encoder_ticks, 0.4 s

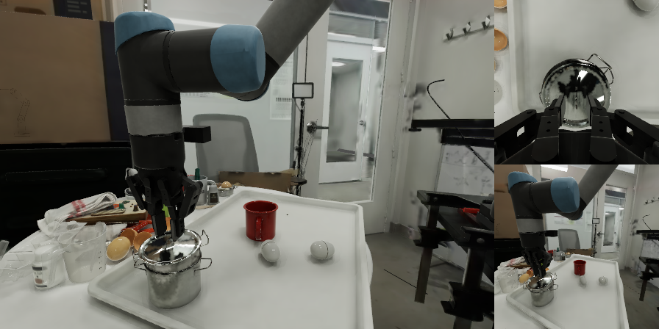R joints -172 -58 108 -140 -96 97, 562 185 138, 2 -10 -99, -100 -1 -2, 27. Camera 296 481 309, 38 -91 -18, -92 -39 0
87,1387,3273,456,957,3156,27

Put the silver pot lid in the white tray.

88,1405,3276,435,957,3155,0
